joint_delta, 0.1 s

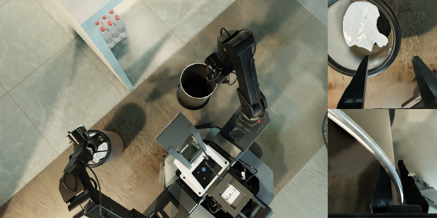R joints -15 112 -18 -26 2 32, 188 -387 364, -3 -2 -100, -72 -69 4, 6. L joints -11 116 -72 7 6 0, 427 256 425, 30 -3 -95, -16 -99 -2, 48. Camera 183 26 1405, 10 -11 -99, -73 -68 0

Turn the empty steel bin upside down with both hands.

R608478507496465566494 L448485470569523480499
